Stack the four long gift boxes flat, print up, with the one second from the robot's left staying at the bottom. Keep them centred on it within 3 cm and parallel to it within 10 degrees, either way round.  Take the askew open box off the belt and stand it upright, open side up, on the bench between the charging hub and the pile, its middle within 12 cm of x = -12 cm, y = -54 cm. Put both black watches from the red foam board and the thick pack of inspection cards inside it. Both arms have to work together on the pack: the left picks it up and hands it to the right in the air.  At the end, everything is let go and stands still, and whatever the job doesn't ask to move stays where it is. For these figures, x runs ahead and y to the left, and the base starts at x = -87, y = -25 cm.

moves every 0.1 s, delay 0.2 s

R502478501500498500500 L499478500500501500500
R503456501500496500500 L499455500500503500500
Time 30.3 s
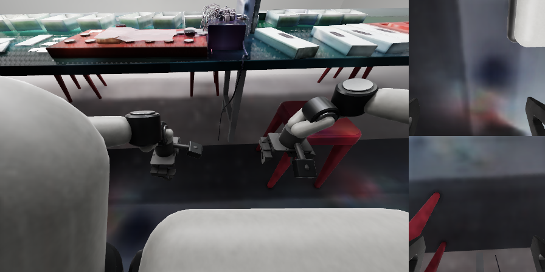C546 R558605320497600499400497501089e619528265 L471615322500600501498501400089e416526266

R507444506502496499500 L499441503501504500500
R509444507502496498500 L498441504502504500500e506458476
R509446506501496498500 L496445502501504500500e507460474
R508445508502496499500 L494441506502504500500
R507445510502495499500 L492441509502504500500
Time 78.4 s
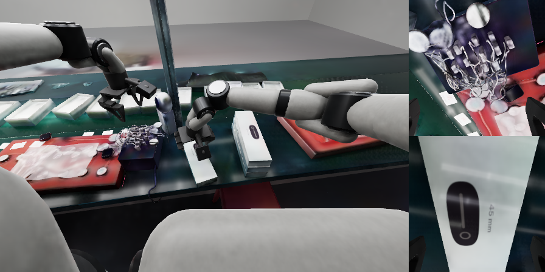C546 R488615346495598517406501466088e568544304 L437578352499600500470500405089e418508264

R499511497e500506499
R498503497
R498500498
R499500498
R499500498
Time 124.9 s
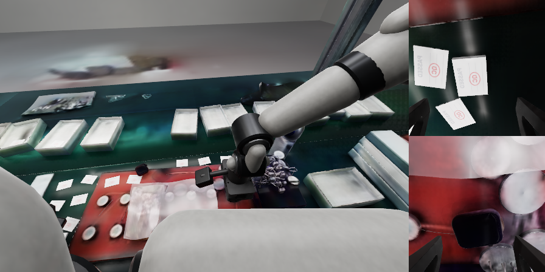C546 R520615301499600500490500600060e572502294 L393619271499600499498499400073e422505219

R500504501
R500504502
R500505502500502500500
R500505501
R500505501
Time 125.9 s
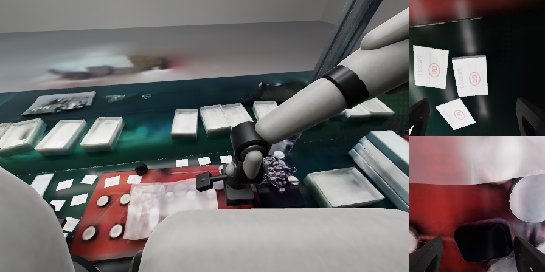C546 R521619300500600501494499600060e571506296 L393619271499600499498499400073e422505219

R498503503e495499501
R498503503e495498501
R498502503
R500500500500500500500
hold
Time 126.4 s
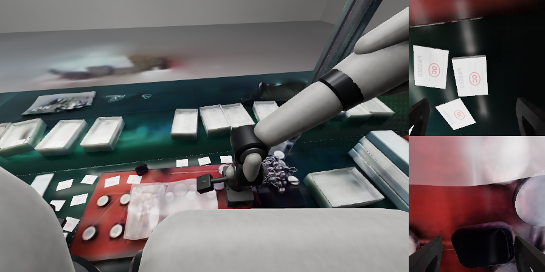C546 R521620300501600500494500600060e570507297 L393619271499600499498499400073e422505219

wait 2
R500500500500500500494
R500500500500500500494
R500500500500500500488
R499500500500500501488
R499500500500500501488
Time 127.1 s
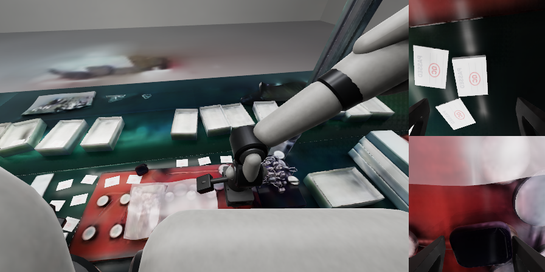C546 R521620300501600501493499600051e570506297 L393619271499600499498499400073e422505219

R499500499499500500488
R499500500499500500494
R499500500499500500494
R499492500500500500494
R500484500500500500504
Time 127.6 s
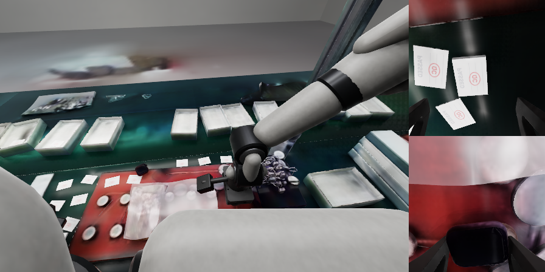C546 R521620300501600501493499600048e571504295 L393619271499600499498499400073e422505219

R500470500
R500460503
R505455521501493501500
R510454536501485501500
R512451548504490501500
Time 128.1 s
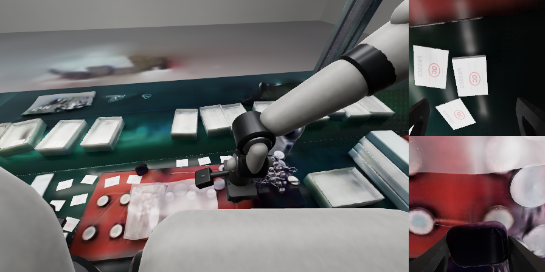C546 R522606301500600497485503599048e574495287 L393619271499600499498499400073e422505219

R509450546503497501500
R505469529
R502487514
R499497501
R499498500
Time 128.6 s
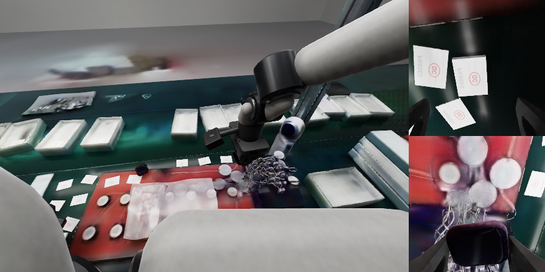C546 R525591316500600500480500598048e578486276 L393619271499600499498499400073e422505219

R499498500
R499498500
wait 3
R505498503e504499497
R519496510502501501500e513500489
R539494516503502502500e526500476
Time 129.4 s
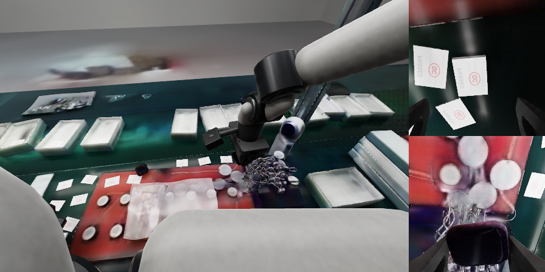C546 R525590316499600500479500598048e581487273 L393619271499600499498499400073e422505219

R559492517502502502500e536502463
R570491512502502501500e539505453
R577493503e538509447
R576497492500502499500e533513446
R568501484499501499500e526514449
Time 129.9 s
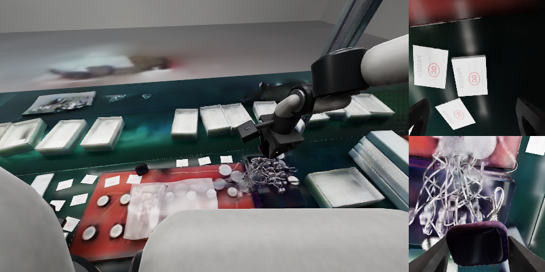C546 R557589320498600502478498598048e595490256 L393619271499600499498499400073e422505219

R552503482499501499500e517513459
R533502488499502499500e510508474
R513499496e504503490
R504497501
R501498501
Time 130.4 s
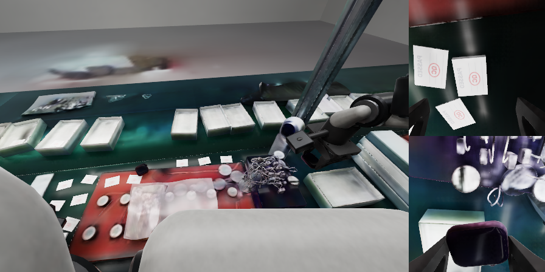C546 R575591313499600499479500598048e603494241 L393619271499600499498499400073e422505219

R502498502
R502498502
R502498502
R501498502
R501498502
R501498501
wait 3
R505501504e501501501
R519506513502499501500e505505504
R540515520504499503500e510511505
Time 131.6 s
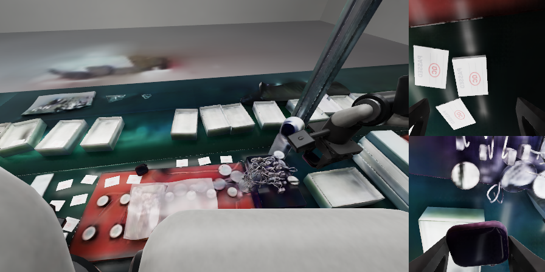C546 R577590316499600501478499598048e604496242 L393619271499600499498499400073e422505219

R561526518503501503500e513516506
R577535506e515518506
R583540489499502500500e513518504
R580541472496502499500e511516501
R565533466494502498500e509512500
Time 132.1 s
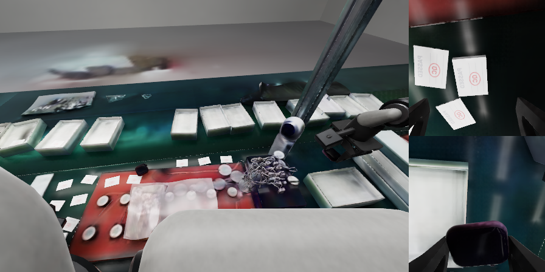C546 R607600323498600506477494597048e608501244 L393619271499600499498499400073e422505219

R540521473495502499500e505507500
R514510487e502503500
R500502499
R497500502
R497501500
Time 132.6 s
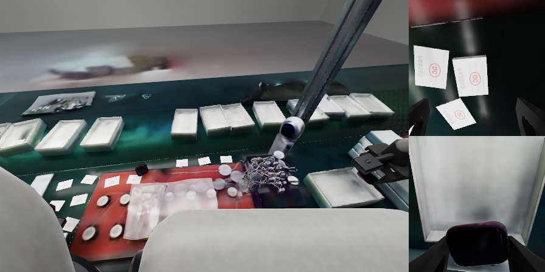C546 R627610313501600500480501598048e611505244 L393619271499600499498499400073e422505219

R497501499
R497501499
R497501499
hold
hold
hold
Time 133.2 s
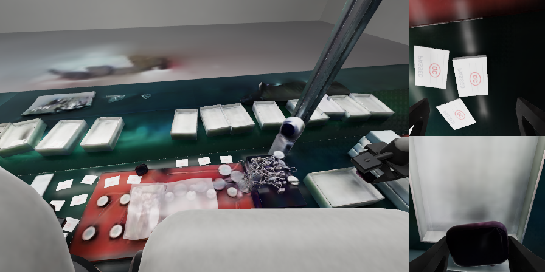C546 R626610313500600500479500598048e611506245 L393619271499600499498499400073e422505219

hold
R499510499e501502505
R497529497500499500500e503507516
R497535494e503509519
R499521497e501506513
R503505500
R505499502
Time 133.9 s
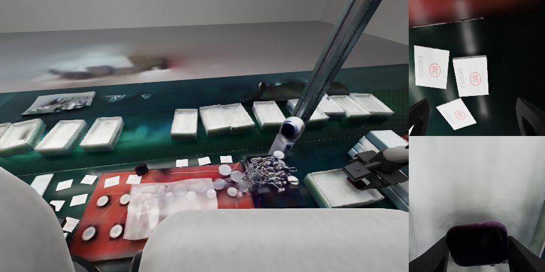C546 R623620310498600499477500597048e612508248 L393619271499600499498499400073e422505219

R504498502
R504498503
R504498503
R503499502
R501499501
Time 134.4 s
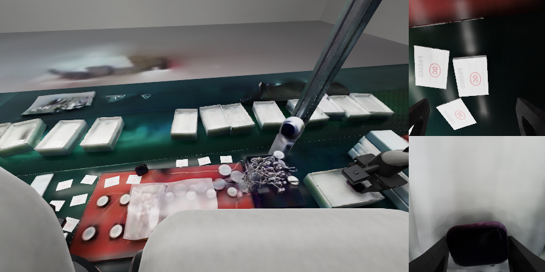C546 R624621310499600499478501598048e612508249 L393619271499600499498499400073e422505219

hold
hold
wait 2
R500498500500500500522
R500498500500500500522
R500492500500500500515
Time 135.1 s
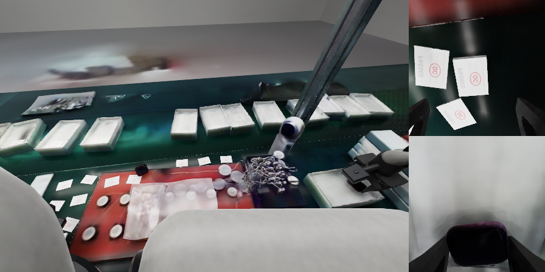C546 R624620311500600500478500598060e612508248 L393619271499600499498499400073e422505219

R500486499
R500473499
R499465498
R498475500
R497490500
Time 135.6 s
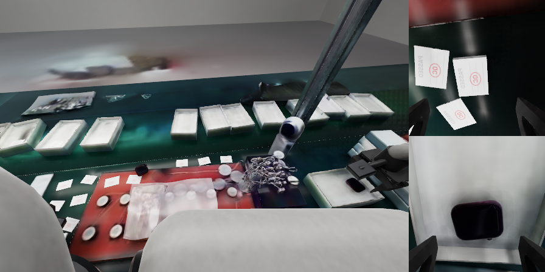C546 R626610312502600500479500598068e612506245 L393619271499600499498499400073e422505219

R495500497
R496500497
R497500496
R497500497
R498500498
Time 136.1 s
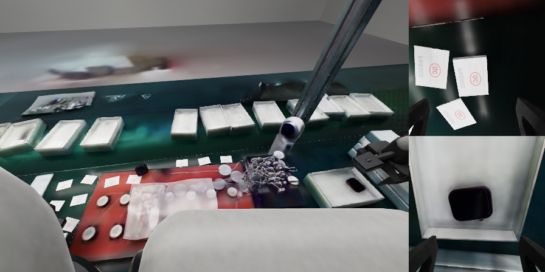C546 R626608313501600501478499598068e611505242 L393619271499600499498499400073e422505219

R498500499
hold
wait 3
R493494506501500500500e499498499
R475478523503499501500e498495499
R450454541505498501500e495490498
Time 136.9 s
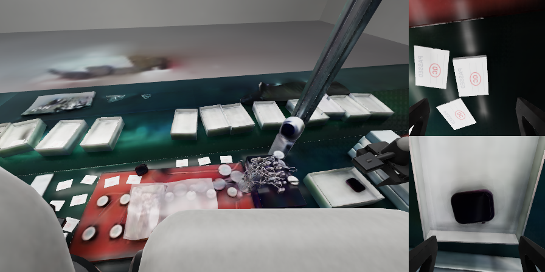C546 R622608312499600500478500598068e610503241 L393619271499600499498499400073e422505219

R428432549507498501500e493486497
R409418540506495501500e491483496
R403417517503494500500e490482494
R408425493500493499500e489482492
R422440476497493497500e489484492
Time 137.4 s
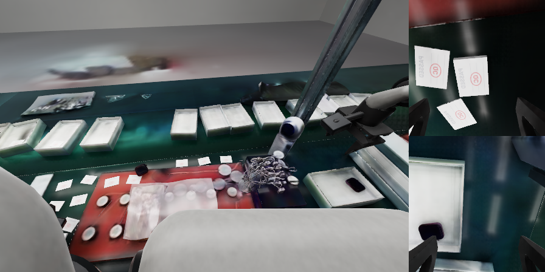C546 R581574325496600504472495596068e608498239 L393619271499600499498499400073e422505219

R444457472497495496500e491487493
R467475479498497496500e494492495
R488489492e497496498
R499496500
R501498502
